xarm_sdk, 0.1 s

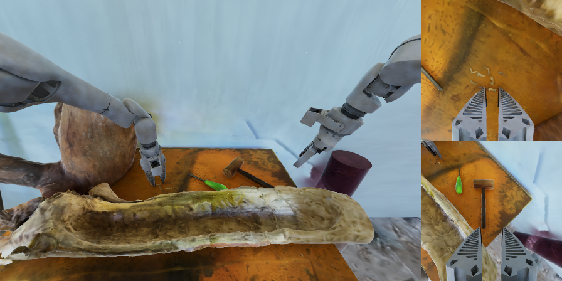R 380 -343 206, 30 17 -94, 74 -66 12, 60. L 440 276 23, 13 5 -99, -48 88 -2, 34. Base. Camera -117 24 581, 87 -1 -50, -1 -100 1
right.set_servo_cartesian([379.9, -343.2, 206.1, 172.6, -19.0, 50.5])
right.set_gripper_position(424)
left.set_servo_cartesian([439.7, 275.6, 23.1, -178.8, 7.9, -151.3])
left.set_gripper_position(240)
base.move(0.0, 0.0, 0.0)

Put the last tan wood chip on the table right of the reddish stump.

right.set_gripper_position(428)
left.set_servo_cartesian([439.9, 276.4, 29.6, -178.9, 7.5, -150.1])
left.set_gripper_position(283)
